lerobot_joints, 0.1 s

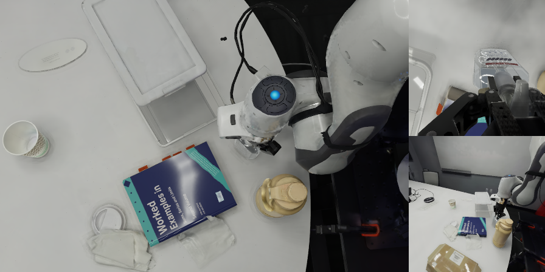R joints -28 25 1 -151 -28 177 -43, 370 -137 124, 0 0 -100, -67 74 0, 27. Camera 504 61 1130, -2 -21 -98, -99 10 0
{"j1.pos": -28.4, "j2.pos": 25.3, "j3.pos": 1.5, "j4.pos": -151.3, "j5.pos": -27.6, "j6.pos": 177.4, "j7.pos": -42.7, "grip.pos": 30}

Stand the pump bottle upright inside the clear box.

{"j1.pos": -32.1, "j2.pos": 21.5, "j3.pos": 5.4, "j4.pos": -152.6, "j5.pos": -26.4, "j6.pos": 174.2, "j7.pos": -44.0, "grip.pos": 0}
